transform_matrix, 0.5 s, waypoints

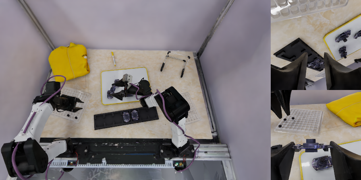R 328 71 149, 10 99 10, 99 -10 0, 64. L 243 262 109, 34 -19 -92, 90 -22 38, 30. Camera -82 -48 931, 46 -2 -89, 0 -100 2
right matrix: -0.010 0.995 0.100 0.328 -0.095 -0.101 0.990 0.071 0.995 0.000 0.096 0.149; gripper: 0.064
left matrix: 0.272 0.901 0.338 0.243 0.957 -0.217 -0.193 0.262 -0.101 0.376 -0.921 0.109; gripper: 0.030

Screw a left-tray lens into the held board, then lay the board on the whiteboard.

right matrix: -0.012 0.995 0.100 0.328 -0.097 -0.101 0.990 0.071 0.995 0.002 0.097 0.149; gripper: 0.023
left matrix: -0.193 0.974 0.115 0.203 0.981 0.193 0.017 0.317 -0.006 0.116 -0.993 0.050
